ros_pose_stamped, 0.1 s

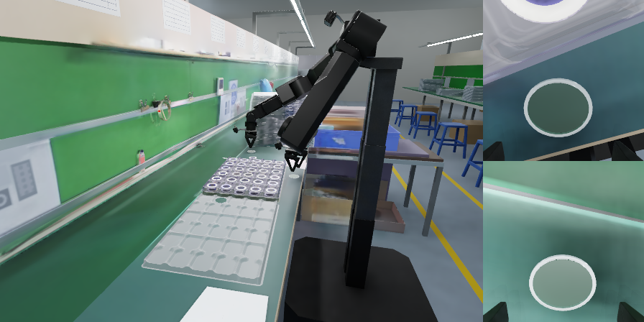R 489 -357 44, 0 2 -100, 22 -98 -1, 61. L 195 -1 47, 0 0 -100, -34 -94 0, 59. Camera 113 1248 472, 25 -92 -31, -97 -26 0
right_pose: {position: {x: 0.4885, y: -0.3566, z: 0.0437}, orientation: {x: -0.994, y: -0.109, z: -0.002, w: 0.008}}
right_gripper: {position: 0.0611}
left_pose: {position: {x: 0.1949, y: -0.0008, z: 0.0469}, orientation: {x: -0.985, y: 0.173, z: 0.001, w: 0.000}}
left_gripper: {position: 0.0590}

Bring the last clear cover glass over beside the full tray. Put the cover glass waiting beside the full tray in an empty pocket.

right_pose: {position: {x: 0.4884, y: -0.3596, z: 0.0378}, orientation: {x: -0.994, y: -0.111, z: -0.004, w: -0.001}}
right_gripper: {position: 0.0615}
left_pose: {position: {x: 0.1974, y: -0.0016, z: 0.0379}, orientation: {x: -0.986, y: 0.167, z: -0.001, w: 0.001}}
left_gripper: {position: 0.0608}
